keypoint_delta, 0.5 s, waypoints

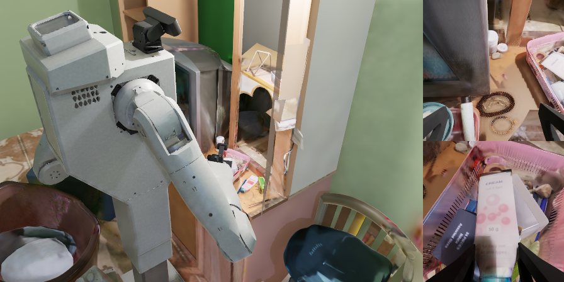R 50 1087 1369, 18 68 71, 97 -1 -24, 40. L -124 980 1498, 65 61 45, 58 -1 -81, 89. Camera 1155, 0 56 83, 100 0 0

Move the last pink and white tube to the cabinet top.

R503475495511494503502494502 L498502500498500504503500497
